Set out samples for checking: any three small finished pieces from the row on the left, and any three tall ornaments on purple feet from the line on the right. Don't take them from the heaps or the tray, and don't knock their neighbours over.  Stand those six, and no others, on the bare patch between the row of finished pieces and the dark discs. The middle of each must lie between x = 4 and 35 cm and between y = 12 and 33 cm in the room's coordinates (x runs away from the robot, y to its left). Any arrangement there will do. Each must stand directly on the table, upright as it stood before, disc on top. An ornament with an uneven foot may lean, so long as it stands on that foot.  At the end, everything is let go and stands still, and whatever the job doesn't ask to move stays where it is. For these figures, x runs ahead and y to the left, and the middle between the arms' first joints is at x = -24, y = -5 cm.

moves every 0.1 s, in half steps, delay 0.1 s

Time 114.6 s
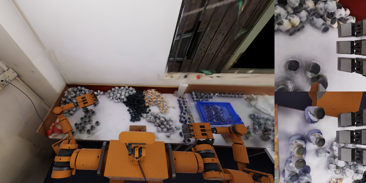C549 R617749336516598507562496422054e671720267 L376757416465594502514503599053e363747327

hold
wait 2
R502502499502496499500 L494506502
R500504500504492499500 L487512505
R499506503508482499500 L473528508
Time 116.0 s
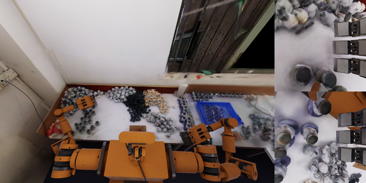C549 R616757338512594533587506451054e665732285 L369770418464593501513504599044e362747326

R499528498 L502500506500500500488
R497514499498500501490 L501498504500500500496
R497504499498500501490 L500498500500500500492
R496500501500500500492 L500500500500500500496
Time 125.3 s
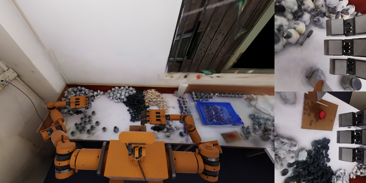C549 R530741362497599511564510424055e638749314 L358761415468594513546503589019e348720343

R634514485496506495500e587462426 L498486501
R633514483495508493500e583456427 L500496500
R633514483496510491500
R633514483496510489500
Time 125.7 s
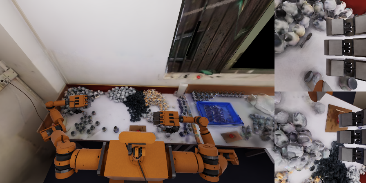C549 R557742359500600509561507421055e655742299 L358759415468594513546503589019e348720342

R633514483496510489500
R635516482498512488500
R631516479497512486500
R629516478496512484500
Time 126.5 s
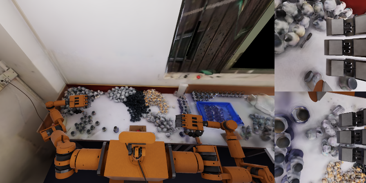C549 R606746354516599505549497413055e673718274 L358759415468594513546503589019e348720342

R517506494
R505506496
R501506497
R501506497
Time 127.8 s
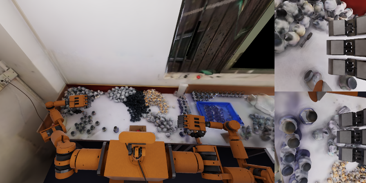C549 R609747353517598505548496412055e674716272 L358759415468594512545504589024e348721342

L483508489490480491517
L480512488489478489518
L481512490491480488514
L486508492495486491509
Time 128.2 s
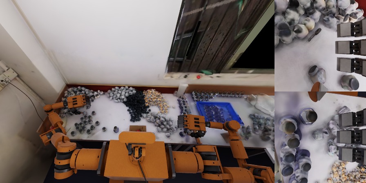C549 R609747353517598505548496412055e674716272 L355761413474597502533507594053e347725338

L492506495496490495500
L497502497
L498502501
hold
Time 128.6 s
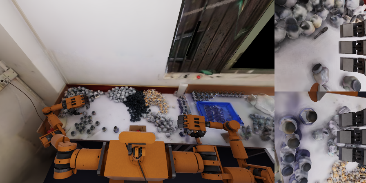C549 R609747353517598505548496412055e674716272 L353762412477597498527509596058e347727335

hold
hold
hold
L500514500
L500528500
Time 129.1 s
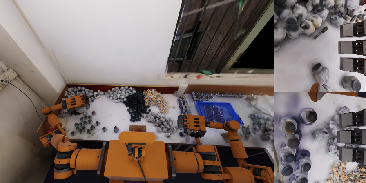C549 R609747353517598505548496412055e674716272 L353762412477597498527509596058e347727336

L500544500499502498500
L500554500
L499542498
L499526498
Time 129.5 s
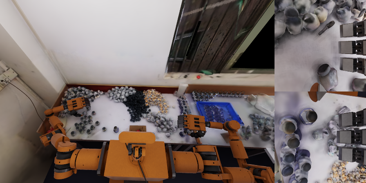C549 R609747353517598505548496412055e674716272 L352771412478597497528509596058e347726337

L502514499499500498493
L503506501499500498493
L501502502500500500494
L501502502500500500490
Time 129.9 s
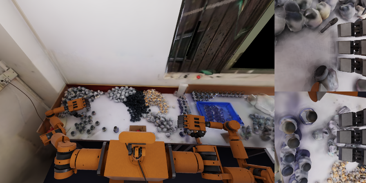C549 R609747353517598505548496412055e674716272 L352774412479598497528509596046e347725338

L501502502500500500493
L500500500500500500491
L500500500500500500496
L500500500500500500493
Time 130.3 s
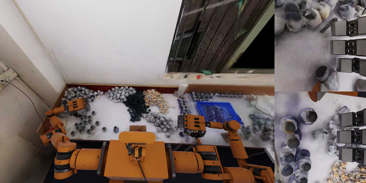C549 R609747353517598505548496412055e674716272 L352774412479598497528509596028e347724338

L500498500500500500505
hold
L501492502
L500484504
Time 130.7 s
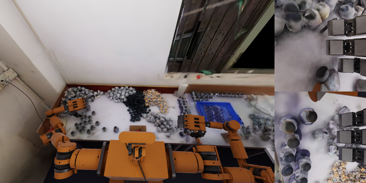C549 R609747353517598505548496412055e674716272 L352774412478598498528509596025e347725338

L502472506
L507464506
L508452505
L512446504
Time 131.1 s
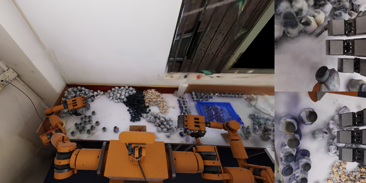C549 R609747353517598505548496412055e674716272 L353767413478598497528509596025e347725338

L510458503
L505474502
L502488499
hold
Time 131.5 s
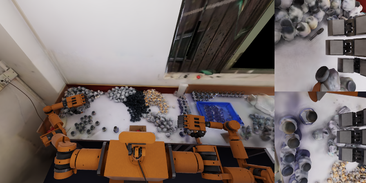C549 R609747353517598505548496412055e674716272 L355760413478598498528509596025e348726337

hold
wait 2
L507498502501502504500
L512496504502504506500
L529492508507508512500
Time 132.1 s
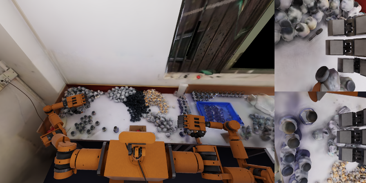C549 R609747353517598505548496412055e674716272 L356759414477597499529508595025e348727337

L542486509509510518500
L561484513515512527500
L572482515519514531500
L585488514523516536500
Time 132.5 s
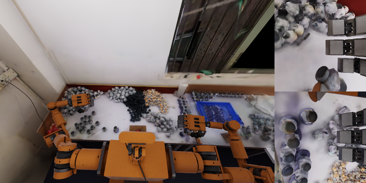C549 R609747353517598505548496412055e674716272 L366756416462592509535505593025e352733336

L592490516526516539500
L596500515530516538500
L598508514533516536500
L598516509536518531500
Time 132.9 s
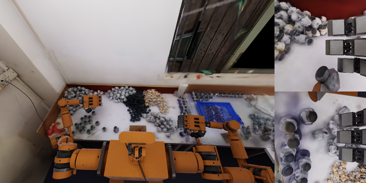C549 R609747353517598505548496412055e674716272 L385754419441575532546498589025e360741333

L597520508537520529500
L595526502537522524500
L596528499538522522500
L594528494540520519500
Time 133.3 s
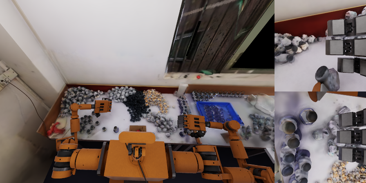C549 R609747353517598505548496412055e674716272 L405758421436549559561484578025e368750325

L593528490543520518500
L574530486538514515500
L560532483530510512500
L534538489516504507500
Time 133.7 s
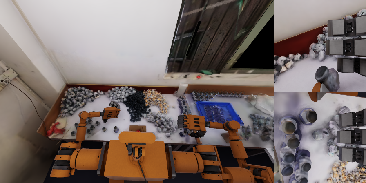C549 R609747353517598505548496412055e674716272 L423764419441520578573472563025e375758312

L513544495505500502500
L503534497
L499522498
L500510500
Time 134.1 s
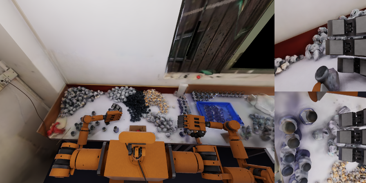C549 R609747353517598505548496412055e674716272 L426771418441515580574470560025e377761305

hold
hold
hold
L501500502500500500510
